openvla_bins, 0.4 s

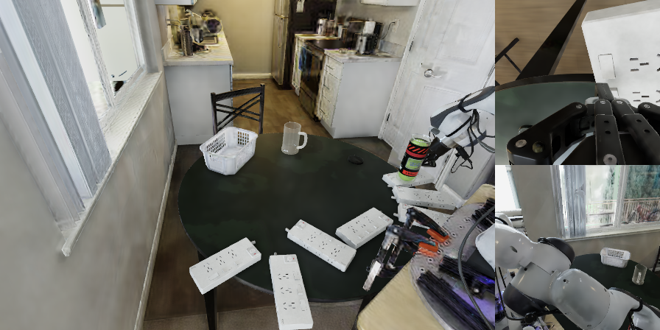R 775 4 1242, -34 61 71, -1 75 -66, 0. Camera 738, 1 -83 -55

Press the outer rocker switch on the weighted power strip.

129 133 133 129 130 127 0
